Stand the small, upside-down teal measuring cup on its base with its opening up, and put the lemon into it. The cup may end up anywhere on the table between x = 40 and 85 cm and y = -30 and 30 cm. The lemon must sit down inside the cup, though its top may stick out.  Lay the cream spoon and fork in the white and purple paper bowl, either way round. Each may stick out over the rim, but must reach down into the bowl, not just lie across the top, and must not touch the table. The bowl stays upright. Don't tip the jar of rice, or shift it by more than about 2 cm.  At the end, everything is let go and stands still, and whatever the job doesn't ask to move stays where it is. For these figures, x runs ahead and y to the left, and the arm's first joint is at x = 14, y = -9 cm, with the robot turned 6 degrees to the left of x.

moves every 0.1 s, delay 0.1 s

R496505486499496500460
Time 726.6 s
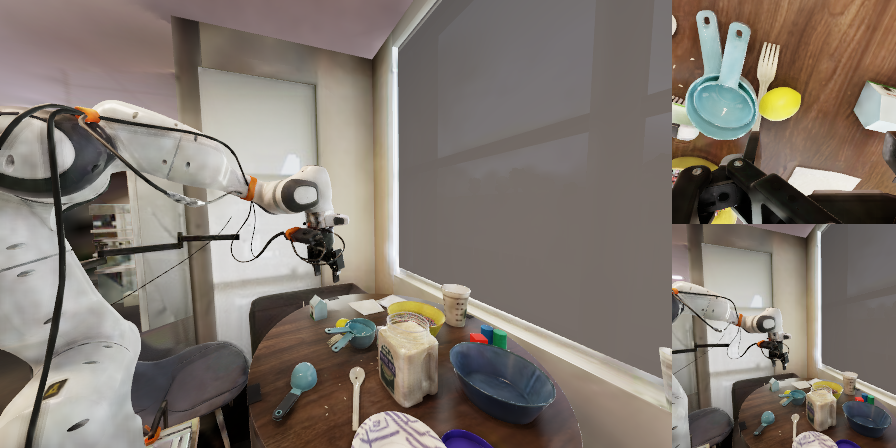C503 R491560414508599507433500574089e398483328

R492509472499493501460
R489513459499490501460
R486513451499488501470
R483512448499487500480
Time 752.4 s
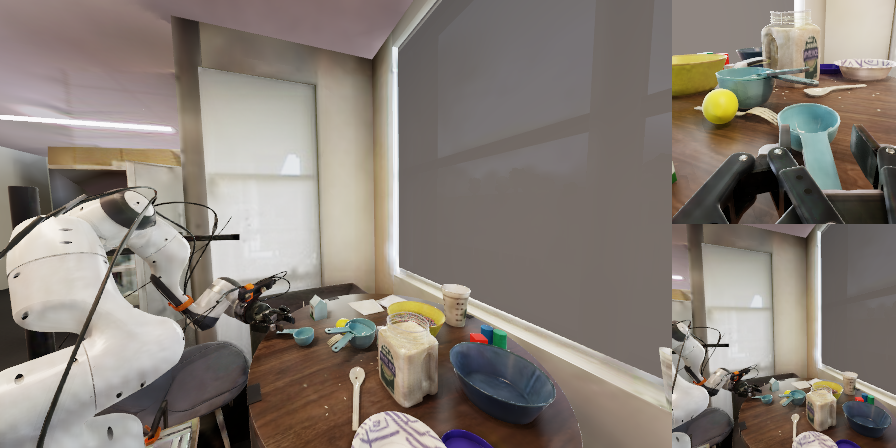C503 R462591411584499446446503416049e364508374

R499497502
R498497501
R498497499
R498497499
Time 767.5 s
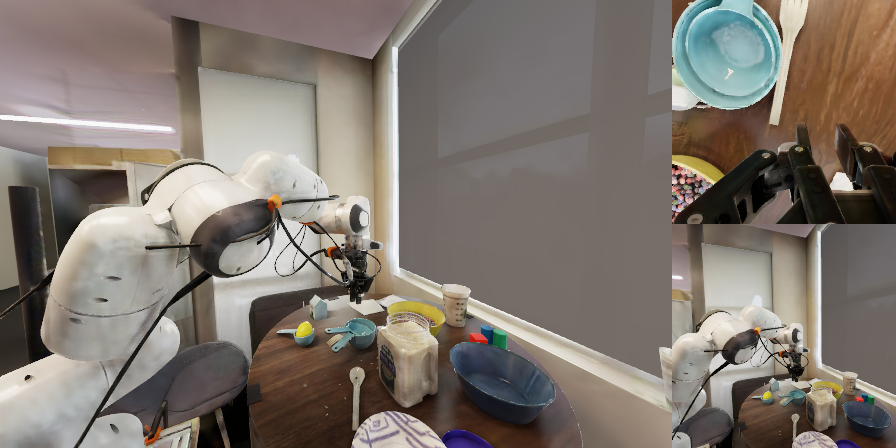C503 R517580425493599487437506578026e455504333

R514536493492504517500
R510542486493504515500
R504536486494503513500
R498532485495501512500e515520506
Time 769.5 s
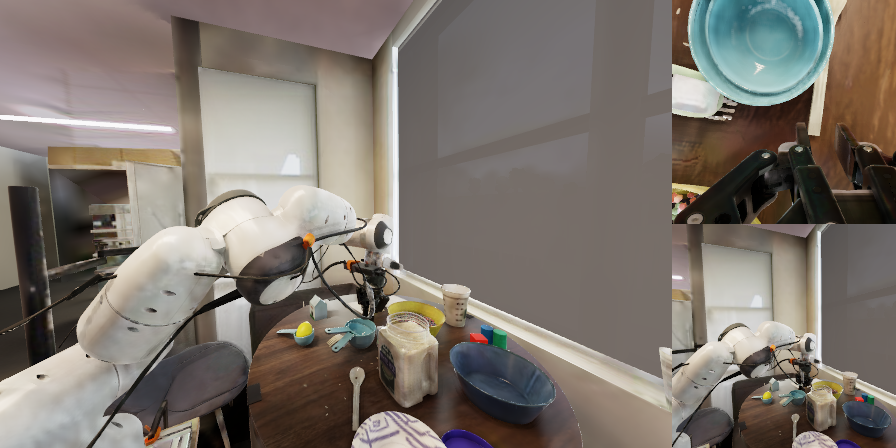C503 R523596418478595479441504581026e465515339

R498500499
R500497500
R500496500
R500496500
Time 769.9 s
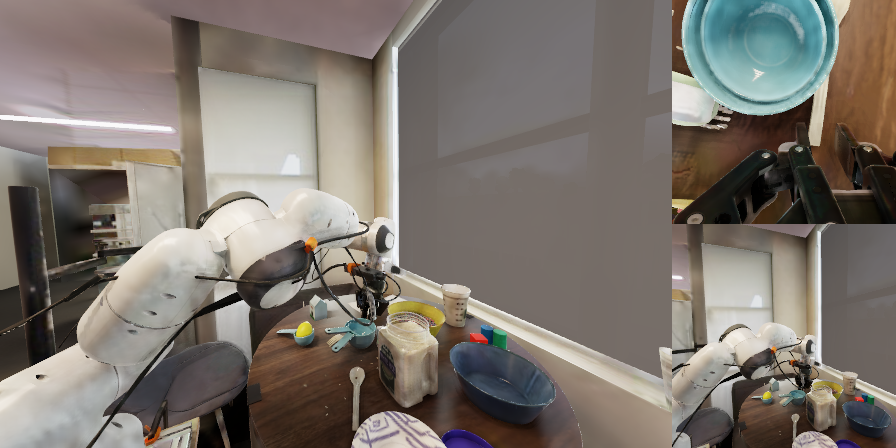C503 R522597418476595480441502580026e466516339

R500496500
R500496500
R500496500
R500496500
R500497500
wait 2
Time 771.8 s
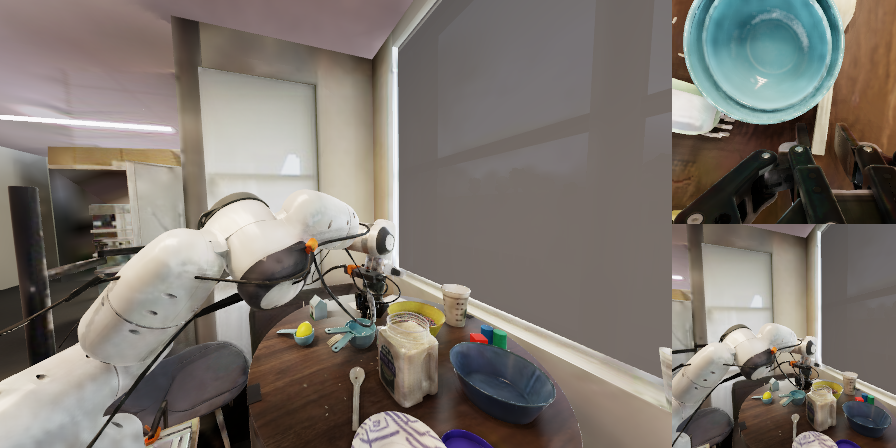C503 R521599417475594478440503580026e466516339

R500513502
R501511503502500498474
R502510503502500498474
R502510503502500498478
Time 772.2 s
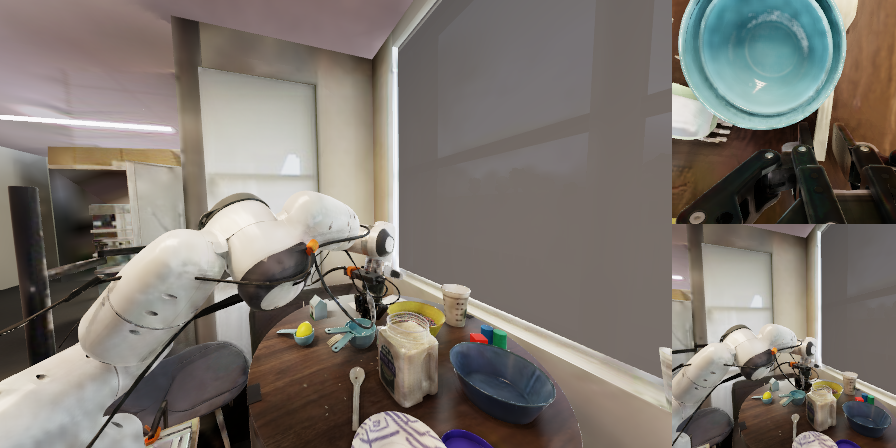C503 R521600417475594478440503580012e466516339

R501508501501500499488
R501507499
R501507499
R501506499
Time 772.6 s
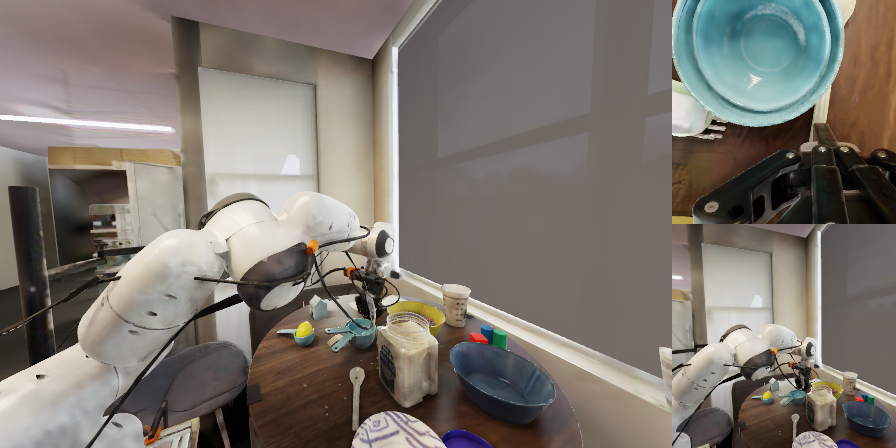C503 R521601417475594478440503580000e466517339

R501506499
R501506499
R501506499
R501506499
R501506499
R501506499
R501506499
R501506499
R501506499
R501506499
R500507501
R500508502
R499508508
R498508514
R496508522
R494508529
R494508534
R495508533
R497508528
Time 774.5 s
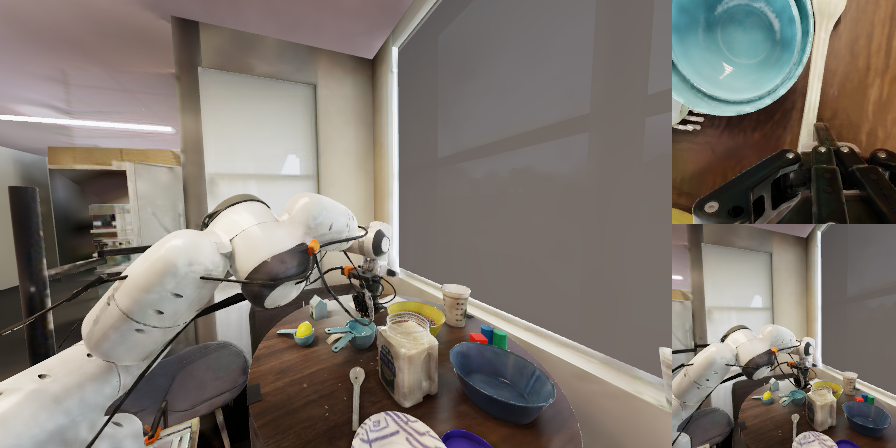C503 R518602424477595478439503579000e466517341

R500505523
R500500500500500500500
hold
R500500497
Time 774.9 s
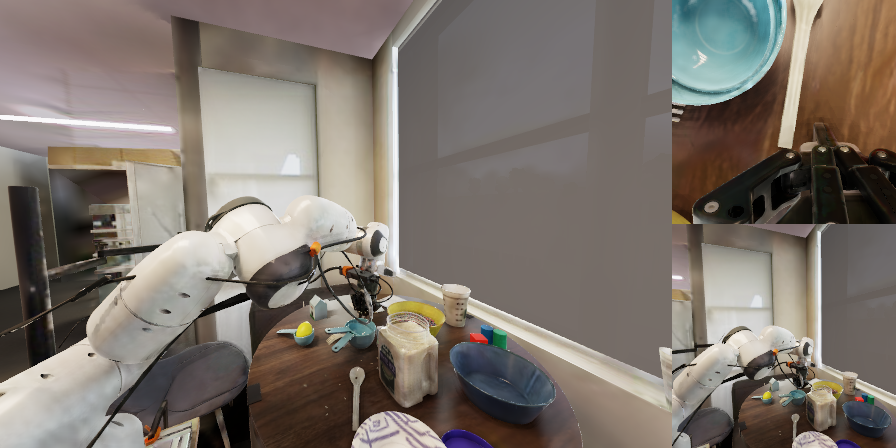C503 R518602425477595478438503579000e466518343

R500500497
R500500498
hold
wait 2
R499494499500500500529
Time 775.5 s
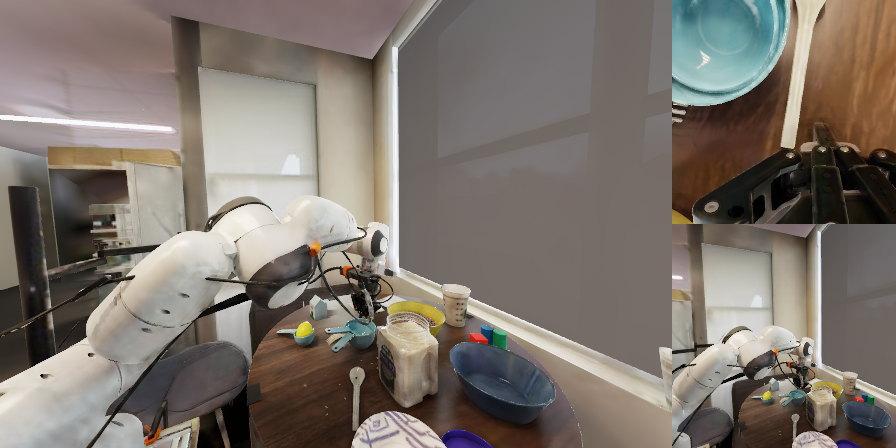C503 R518602425477595478439503579000e466518343

R499488499500500500529
R500487493500501502526
R501487488501502503516
R504489484501502504506
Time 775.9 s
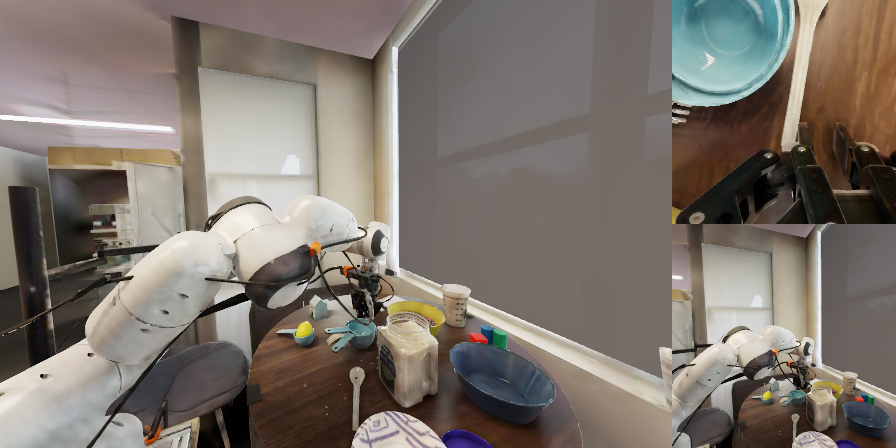C503 R519601424476595479439502580030e467518342

R505491482501503505500
R501495487501501505500
R497497492500500504500
R493500497500499503500
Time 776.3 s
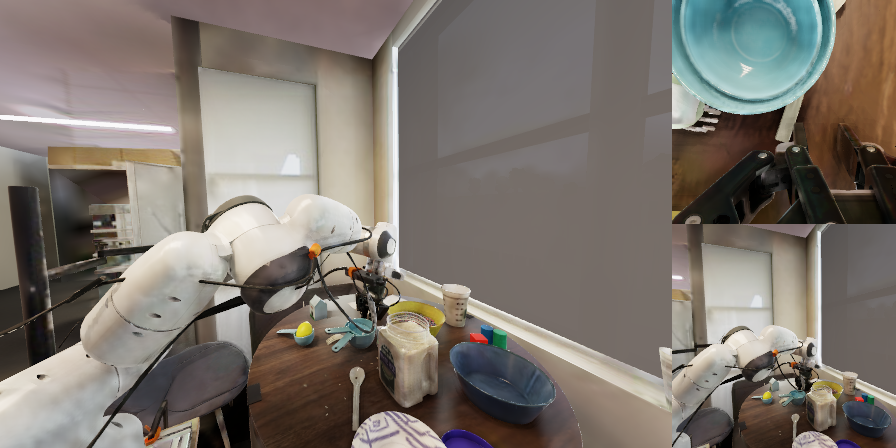C503 R522601418473595481442500581029e467518339

R491501501
R492501501
R492502501
R491502503
R491502505
R489502508501498501500
R487502511501496501500
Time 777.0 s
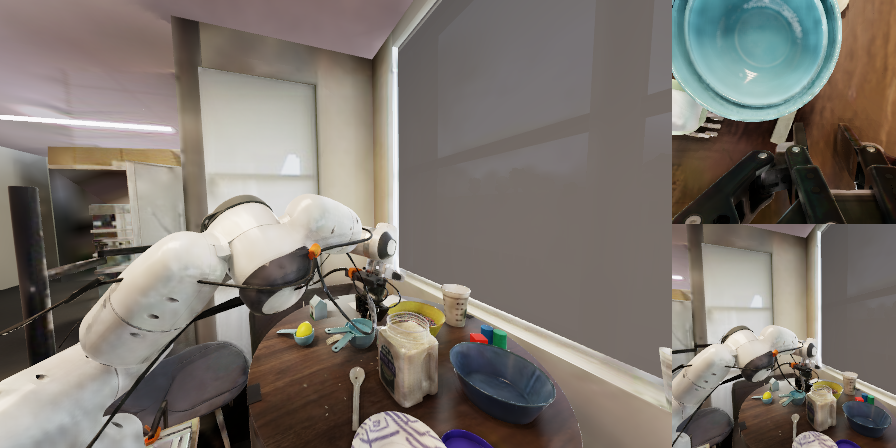C503 R521602418473594481441500581029e467518338

R485502513501493500500
R484502514502490500500
R500500500500500500500
R500500500500500500500
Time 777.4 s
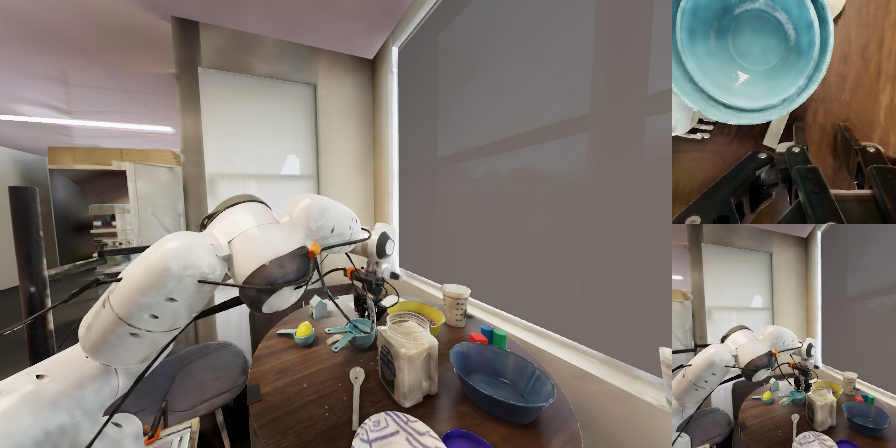C503 R519602419473594481439499579029e467517338

R507500496
R506500496
R506500497
R504500499
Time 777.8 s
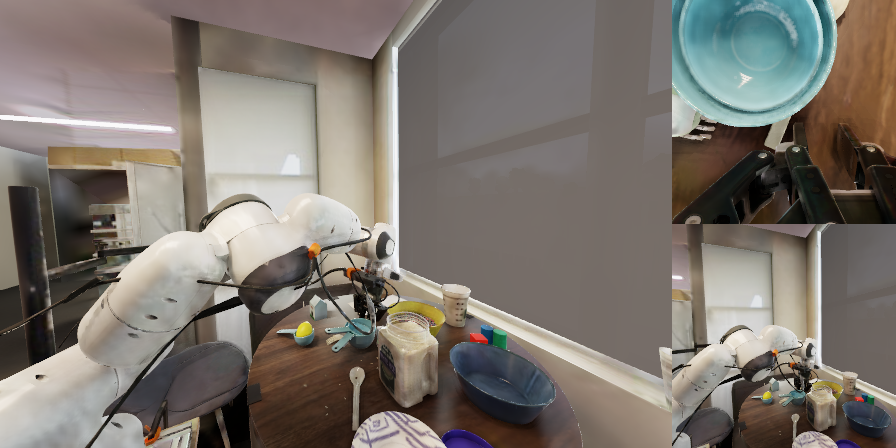C503 R520602418473594481440499580029e467517338

R503500500
R503500501
R503500501
R505493502
R507486504
R504468515499497500500
R499451527498494501500
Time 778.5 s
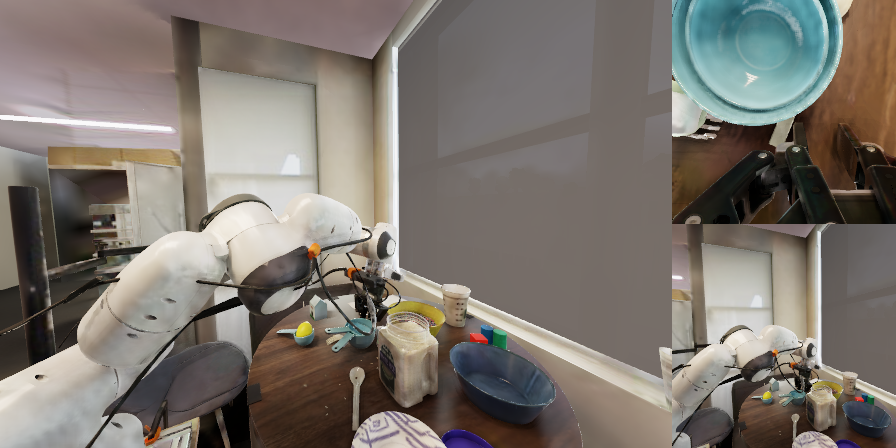C503 R521600418474595481440499580029e466517339

R490449525496487502471
R483455519494481503471
R481465508493476504475
R481471500493474504485
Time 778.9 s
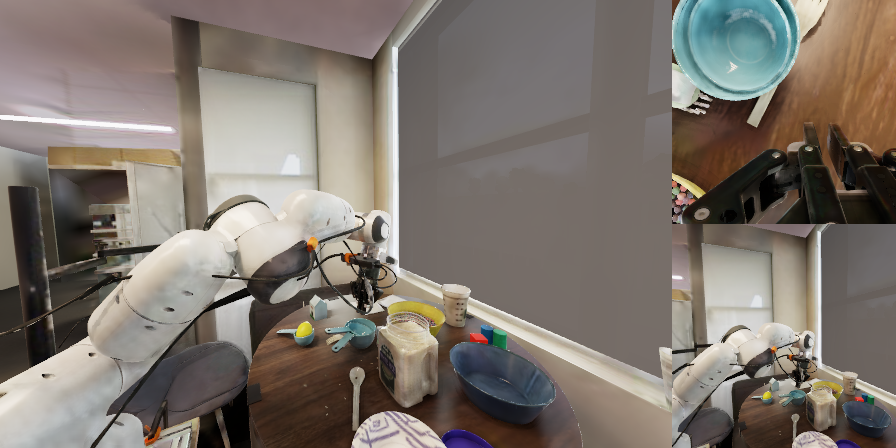C503 R517589425476593473428502570005e465517346

R483475495493474505495
R483476493492474505500
R485479491492474505500e487491514
R486482491492473504500e487489511
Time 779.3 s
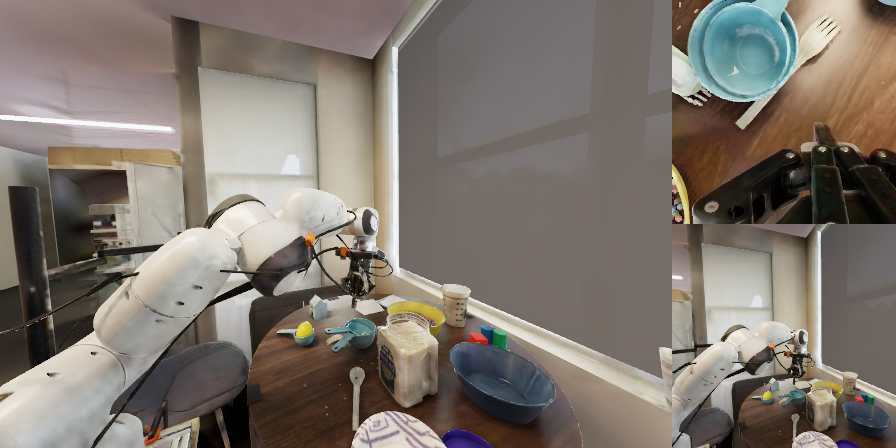C503 R512585423480590461413502549000e463516351

R487485489492473504500
R488488485491472503500
R487490483491472503500
R487491483491472503500
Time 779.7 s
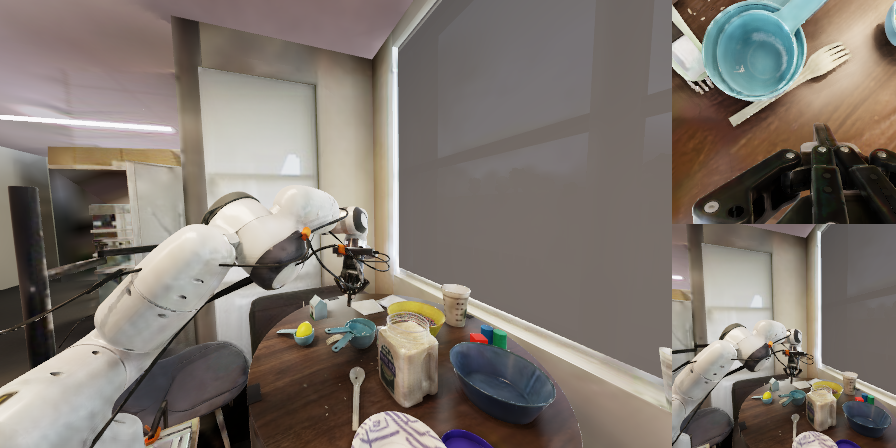C503 R508583421488587452403500524000e460514353

R486490483491472503500
R486490482491472503500
R486490481491472503500
R487490481491473502500
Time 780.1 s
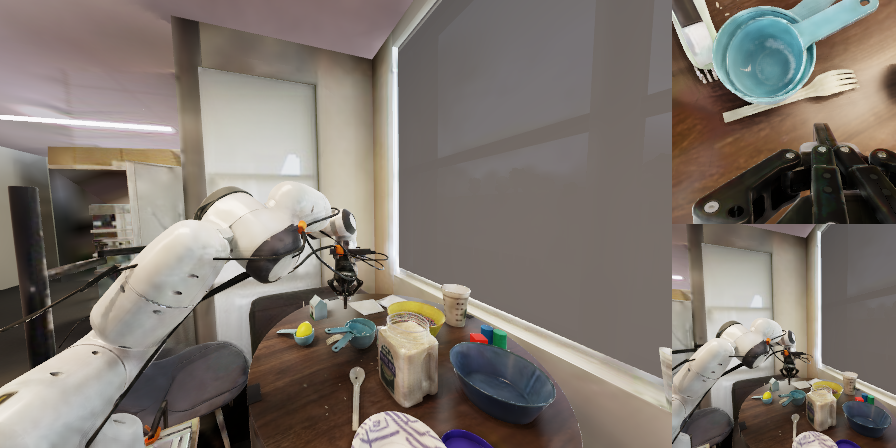C503 R505584418499583444400497497000e458511352

R487490482492473502500
R488490483492472502500e476474486
R489491485493472502500e474472485
R490491485493471502500
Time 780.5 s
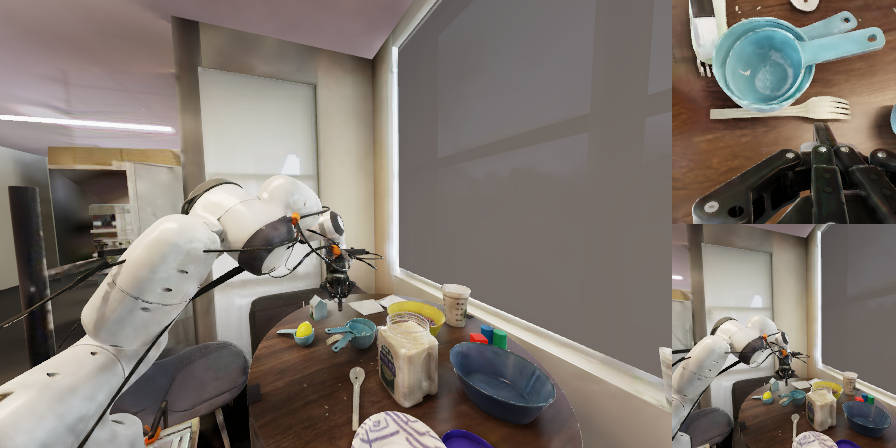C503 R501583414511579439404492472000e454506349

R490491486493471501500
R490491486493471501500
R489496483493472501500
R489500480493472501500
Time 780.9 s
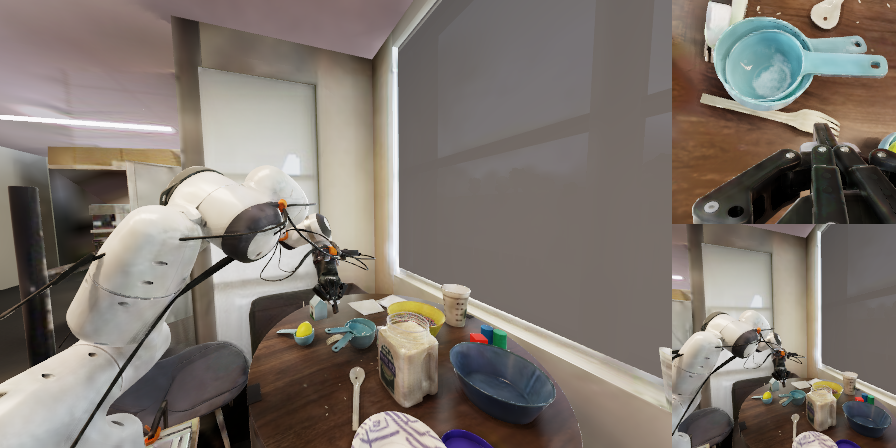C503 R498584411524575439415485449000e449501345

R493508477495479500500
R497513476497486499500
R500511481498492498500
R503509485499495498500e482488493
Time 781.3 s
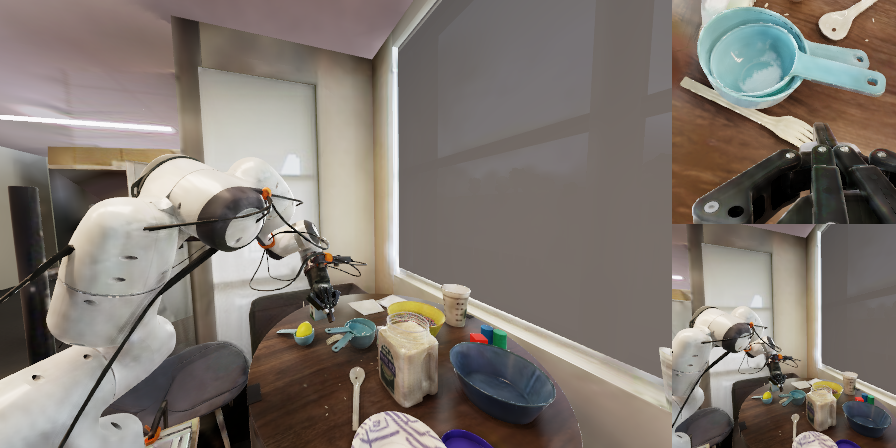C503 R495589404532573440425481437000e444496339

R504505491500496498500e485491496
R505502494500497498500
R505498497500497497500
R506497498501497497500
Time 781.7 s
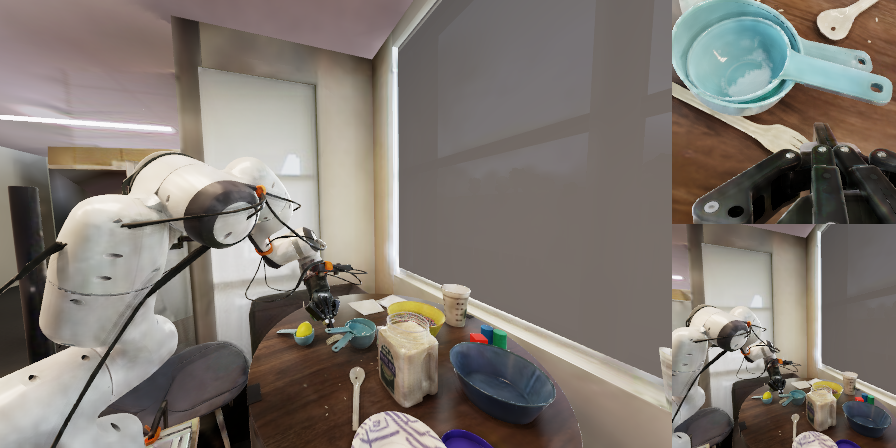C503 R496593400532573440426480436000e443495338

R507497499501497497500
R507497499501498498500
R507497500501498498500
R507497500501498498500
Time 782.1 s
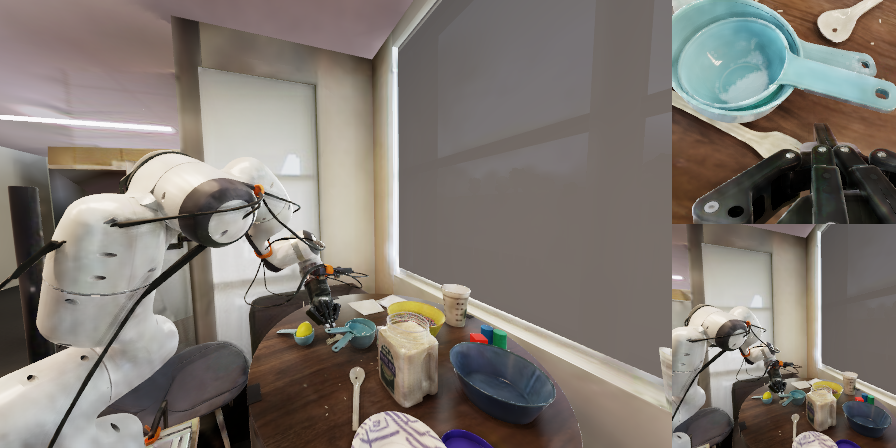C503 R497595398533573440426481436000e442495337

R506496502501498498500
R505494503501498498500
R505493505501498498500
R504492506501498498500
